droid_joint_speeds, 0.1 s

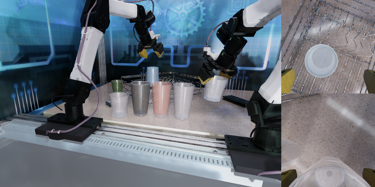R joints 21 68 50 -44 -10 -15, 256 -176 149, 37 33 -87, 63 -78 -3, 79. L joints -20 112 112 -57 4 -3, 461 123 234, 48 -25 -84, -35 -93 7, 84. Camera -508 -101 294, 92 28 -27, 29 -96 0

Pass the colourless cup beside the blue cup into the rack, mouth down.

[-0.38, 0.45, 0.41, 0.00, -0.65, 0.15, 0.60, 0.12, -0.27, -0.39, 0.26, 0.52, -0.36, 0.04]
